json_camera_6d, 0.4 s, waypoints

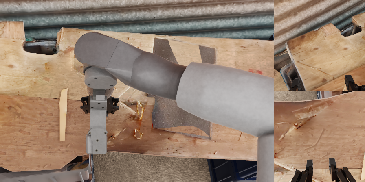R -93 53 842, -11 40 91, -99 -1 -12, 26. L -484 -44 673, 28 -47 84, 92 39 -8, 72. Camera 845, 10 -39 -92
{"right": {"position": [-0.093, 0.053, 0.842], "rotation": [0.037, 0.915, -0.401, -0.993, -0.011, -0.118], "gripper": 0.026}, "left": {"position": [-0.484, -0.044, 0.673], "rotation": [0.289, -0.794, -0.534, 0.917, 0.390, -0.084], "gripper": 0.072}}

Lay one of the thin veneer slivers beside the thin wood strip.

{"right": {"position": [0.060, 0.027, 0.869], "rotation": [-0.051, 0.911, -0.408, -0.990, -0.101, -0.100], "gripper": 0.027}, "left": {"position": [-0.484, -0.044, 0.673], "rotation": [0.289, -0.794, -0.534, 0.917, 0.390, -0.084], "gripper": 0.072}}
